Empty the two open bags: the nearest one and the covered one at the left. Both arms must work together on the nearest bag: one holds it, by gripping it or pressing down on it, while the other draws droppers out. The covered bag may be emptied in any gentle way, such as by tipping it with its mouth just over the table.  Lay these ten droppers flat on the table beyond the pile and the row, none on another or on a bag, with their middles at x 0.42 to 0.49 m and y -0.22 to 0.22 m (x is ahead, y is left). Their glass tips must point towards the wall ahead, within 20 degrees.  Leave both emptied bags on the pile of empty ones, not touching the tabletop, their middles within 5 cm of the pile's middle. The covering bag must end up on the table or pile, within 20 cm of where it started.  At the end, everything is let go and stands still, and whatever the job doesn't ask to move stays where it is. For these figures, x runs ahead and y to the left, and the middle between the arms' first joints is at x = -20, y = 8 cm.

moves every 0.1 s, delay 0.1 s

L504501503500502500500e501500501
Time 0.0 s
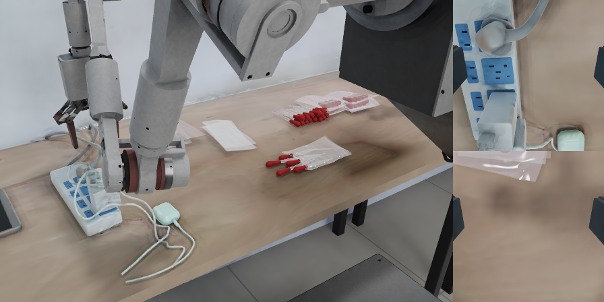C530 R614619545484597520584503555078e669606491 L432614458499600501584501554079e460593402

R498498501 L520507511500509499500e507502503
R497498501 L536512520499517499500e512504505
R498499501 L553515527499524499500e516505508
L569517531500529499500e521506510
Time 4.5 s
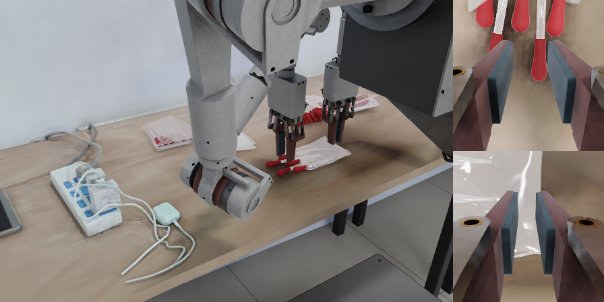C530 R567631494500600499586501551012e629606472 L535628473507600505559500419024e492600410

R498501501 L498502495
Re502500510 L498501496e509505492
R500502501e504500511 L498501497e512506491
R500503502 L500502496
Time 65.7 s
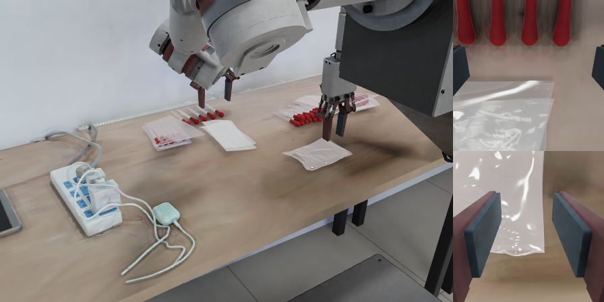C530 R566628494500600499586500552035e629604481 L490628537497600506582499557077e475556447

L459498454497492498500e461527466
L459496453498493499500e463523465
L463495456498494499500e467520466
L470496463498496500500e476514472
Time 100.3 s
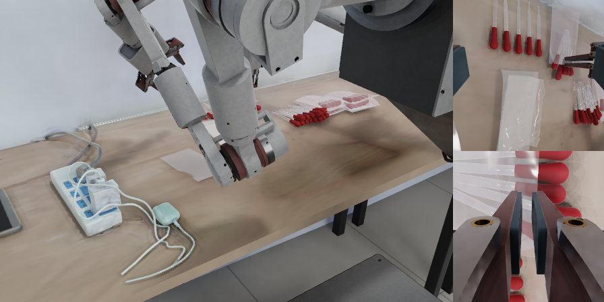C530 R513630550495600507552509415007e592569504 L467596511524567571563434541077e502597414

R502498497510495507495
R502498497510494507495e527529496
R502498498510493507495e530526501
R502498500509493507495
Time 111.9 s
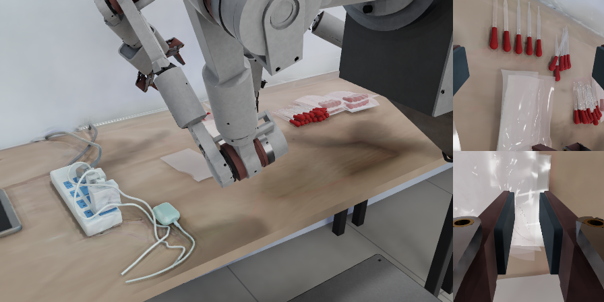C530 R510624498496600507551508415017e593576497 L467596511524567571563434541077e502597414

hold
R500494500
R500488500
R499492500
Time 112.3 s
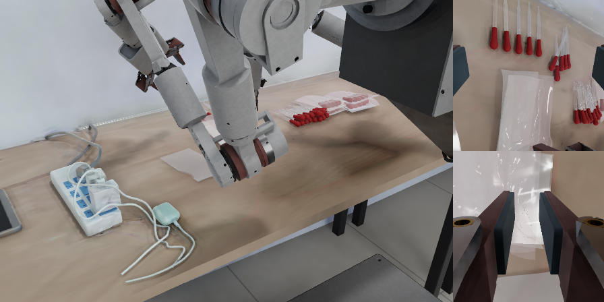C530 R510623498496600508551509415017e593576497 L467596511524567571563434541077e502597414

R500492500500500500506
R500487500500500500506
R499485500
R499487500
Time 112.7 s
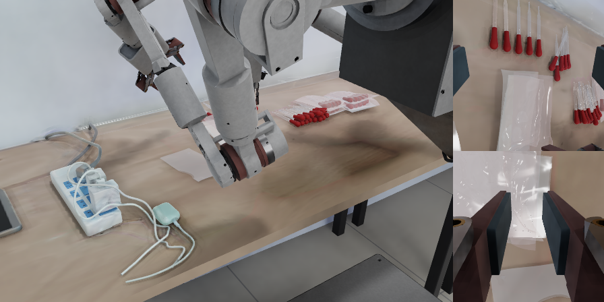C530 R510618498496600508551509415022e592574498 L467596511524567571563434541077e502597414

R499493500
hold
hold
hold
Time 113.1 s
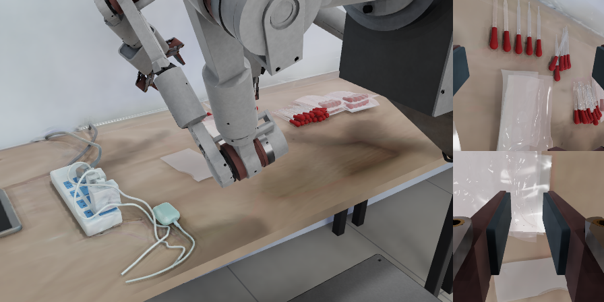C530 R510615498496600508551509415022e591572499 L467596511524567571563434541077e502597414

R500500501e500500501
R500501503500497500500e501500502
R501502505500494499500e502499504
R501503508500491499500e502498506
R500503511501489499500e503498508
R501504513501487499500e503498509
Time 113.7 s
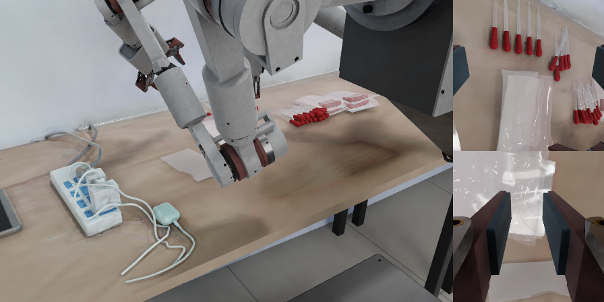C530 R510616500496600507559508419022e591572500 L467596511524567571563434541077e502597414

R502504515501485499500e504498511
R502504516501483498500e504497512
R502505518501482498500e504496513
R503505520501481498500e506496514
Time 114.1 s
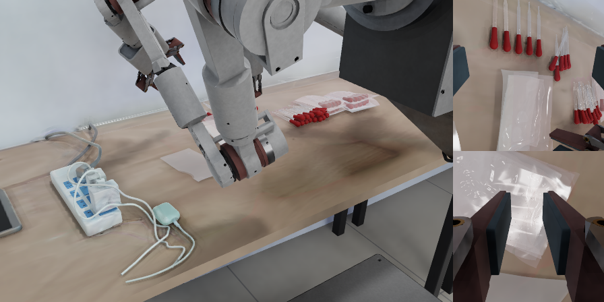C530 R510618506496600507579507439022e593571505 L467596511524567571563434541077e502597414

R503505522501480498500e506495515
R503504522501479498500e506495515
R504504523501479498500e507495515
R504504524501479498500e507495515
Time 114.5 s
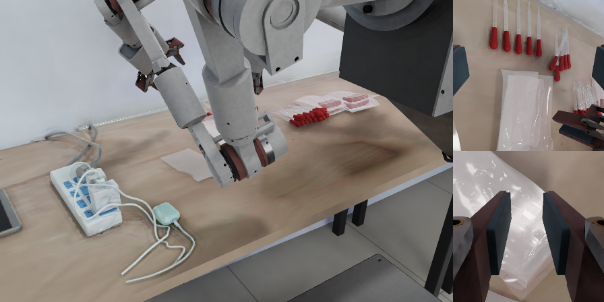C530 R512620515496600507595506468022e596569511 L467596511524567571563434541077e502597414

R505504524501479498500e507495515
R505503523501479498500e508494515
R505503524501480498500e508494514
R505502523501481499500e508495514
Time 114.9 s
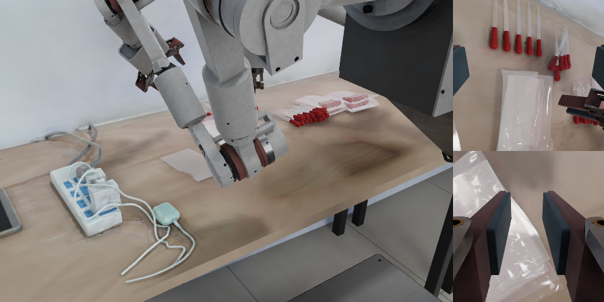C530 R513621524497600507600503502022e599566517 L467596511524567571563434541077e502597414

R505502522501482499500e508495513
R505502521501483499500e507494512
R504501520501484499500e506494511
R504501518501485499500e505495509
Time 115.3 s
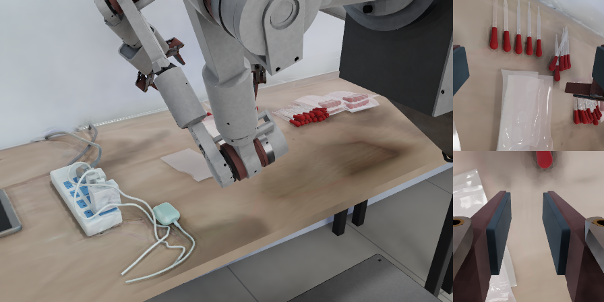C530 R515622533496600507595502530022e602564523 L467596511524567571563434541077e502597414

R504500515500487499500e505495508
R504500513500490499500e504496507
R503500511501492500500e504497506
R502500508500494500500e503498504
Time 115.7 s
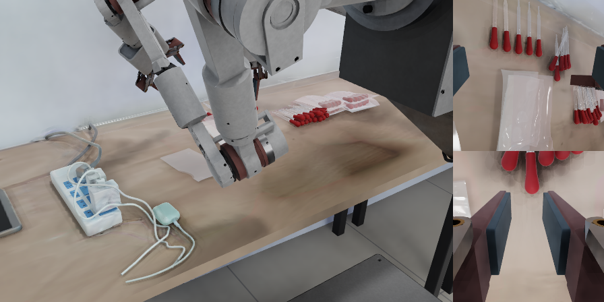C530 R517622539495600506588501547022e604562526 L467596511524567571563434541077e502597414

R501500505e501498502
R500500502e500499501
hold
hold
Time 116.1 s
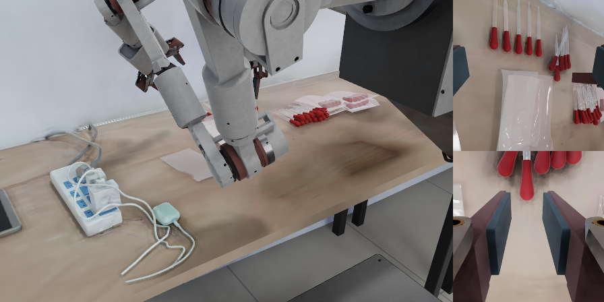C530 R517622541495600506586501551022e605562527 L467596511524567571563434541077e502597414

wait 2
R500506501
R500512501
R500514500
R500514500e498513487
R500514501500499500500e497514485
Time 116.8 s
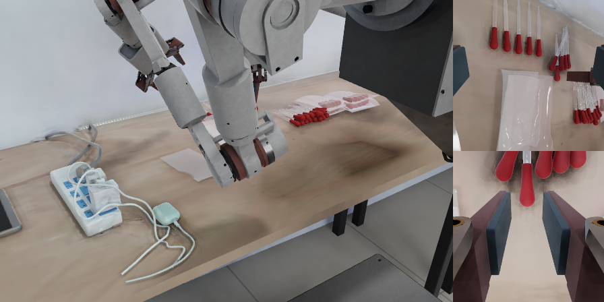C530 R517626542495600507586501551022e605563526 L467596511524567571563434541077e502597414

R499515498
R500514499
R500513499
R500514499
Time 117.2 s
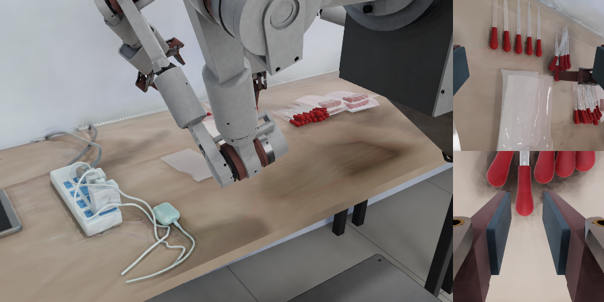C530 R517632542495600506586501551022e605568522 L467596511524567571563434541077e502597414

R500511499e497509489
R501507500e497508489
R499506497
R500503499500500500485
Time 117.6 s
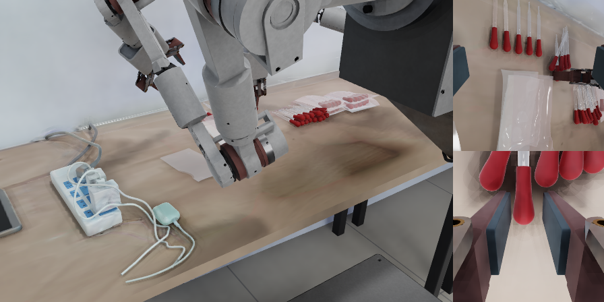C530 R517636542495600507586501551022e604570519 L467596511524567571563434541077e502597414

R500500499500500499485
R500500500500500500492
hold
hold
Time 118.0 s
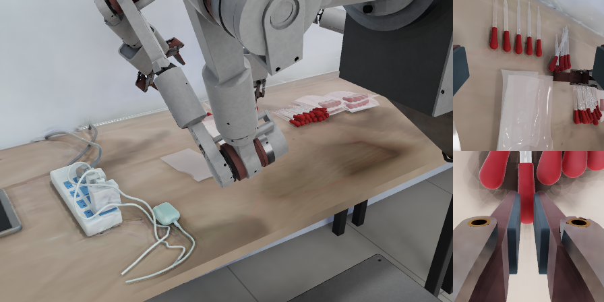C530 R517637542495600507586501552008e604571519 L467596511524567571563434541077e502597414

hold
R503500494
R506499490
R507500489
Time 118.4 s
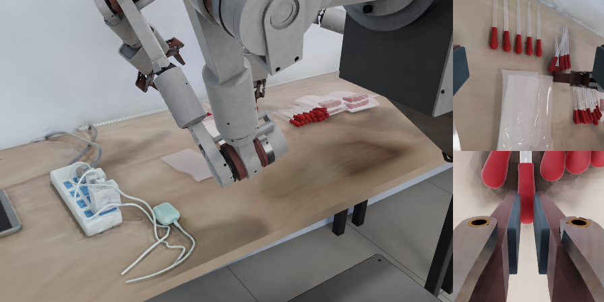C530 R517636541494600507585501552008e605572518 L467596511524567571563434541077e502597414

R507500488e504512491
R505500492e502510491
R505500491
R507499489
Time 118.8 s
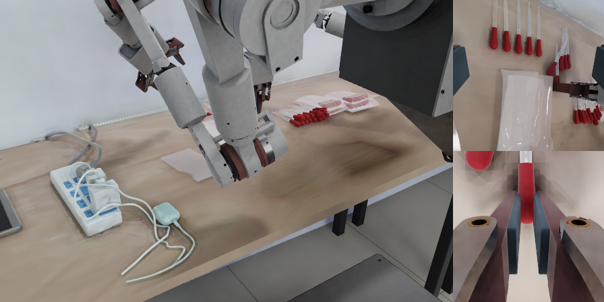C530 R520637536495600507586501552008e607576516 L467596511524567571563434541077e502597414

R507499488
R506500490
R505500492
R504498493
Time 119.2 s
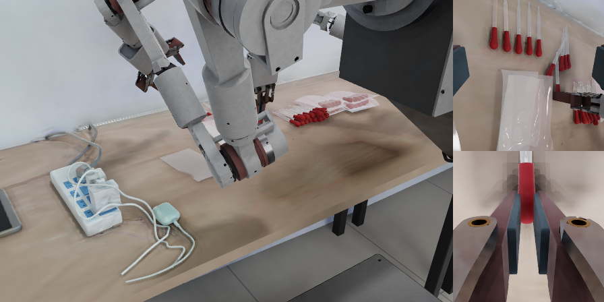C530 R522636531494600507585501552008e609579514 L467596511524567571563434541077e502597414

R504498494e500506492
R503496497e499504493
R502494498
R501490500
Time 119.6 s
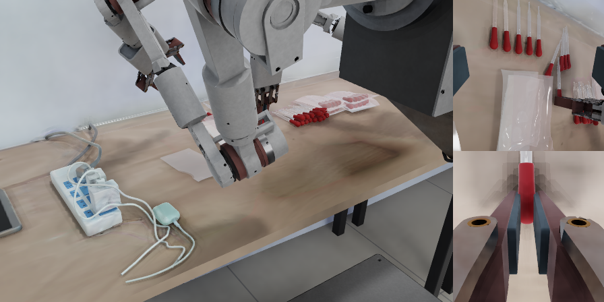C530 R524635530495600507586501551008e610581513 L467596511524567571563434541077e502597414

R500487502
R500486503
R500486503
R500488502
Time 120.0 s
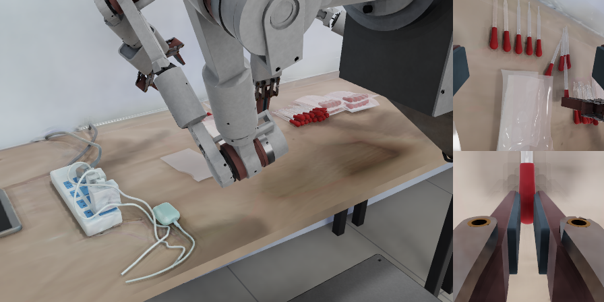C530 R525630530495600507586501552008e609579514 L467596511524567571563434541077e502597414

R500493501
Re497501496
Re498501496
hold
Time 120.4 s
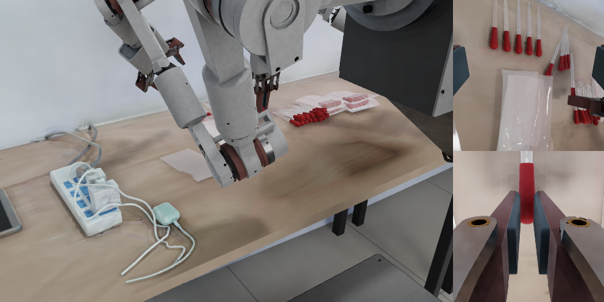C530 R524627531495600507586501551008e609578514 L467596511524567571563434541077e502597414

hold
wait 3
R502502519e501495507
R507505559500499499500e506485523
R515505587e510476534
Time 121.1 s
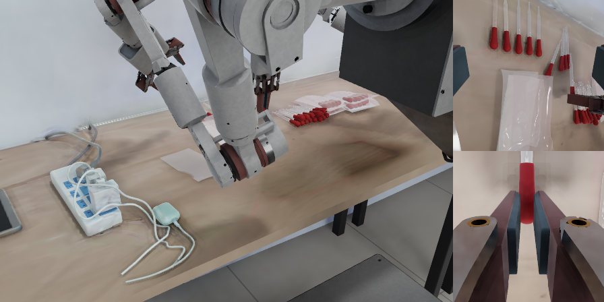C530 R526628537496600506585501553008e609577516 L467596511524567571563434541077e502597414

R515501571e510480528
R508499531e505491512
R502499506
hold
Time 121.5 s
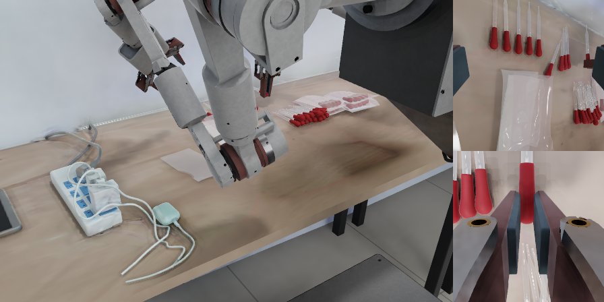C530 R529628561495600507586501552008e612570525 L467596511524567571563434541077e502597414

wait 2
R500506500
R499512500
R500513499
R501512499
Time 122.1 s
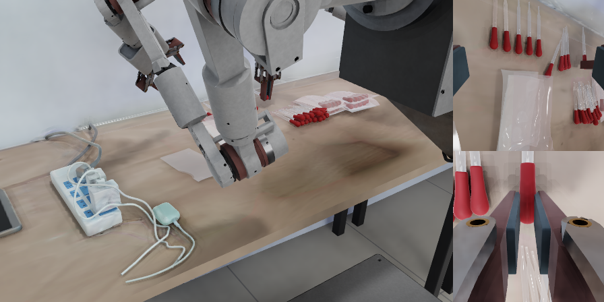C530 R529631560495600506585501552009e612571525 L467596511524567571563434541077e502597414

R501511500e499509491
R500508500e498508490
R499506498
R500505499
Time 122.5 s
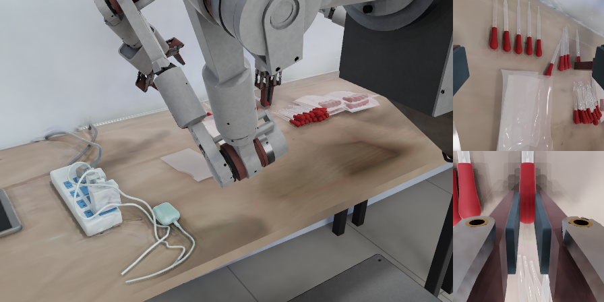C530 R530636560496600507585500552010e611574522 L467596511524567571563434541077e502597414

R500503500500500501510
R500501500500500501510
R500500500500500500507
hold
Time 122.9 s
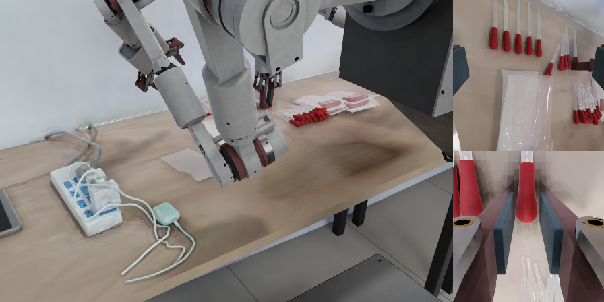C530 R530637560495600507585501552018e612574521 L467596511524567571563434541077e502597414

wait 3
R500494500
R500488500
R499490500
R500490500500500500505e495500495
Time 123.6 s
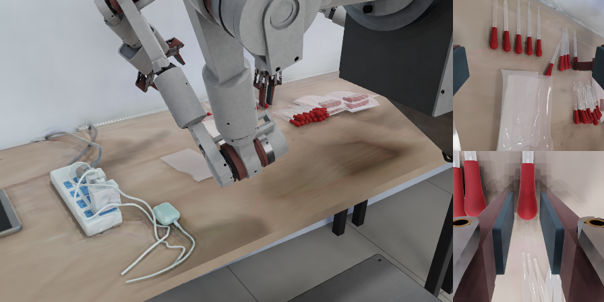C530 R529635560495600507585501553018e611574522 L467596511524567571563434541077e502597414

R500487500500500500505e494500494
R498486498
R499492500
hold
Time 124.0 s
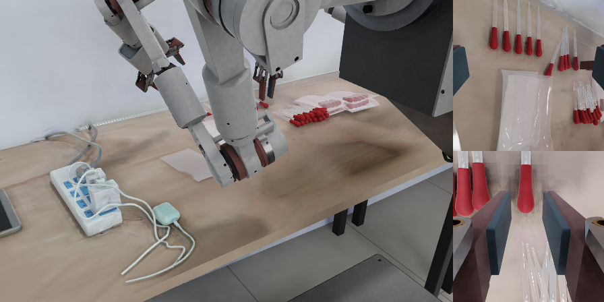C530 R530630560495600507585501552022e610573521 L467596511524567571563434541077e502597414

hold
hold
R497499497500502500500e497499498
R488496491500507500500e489495495
R477493482499512500500e479490490
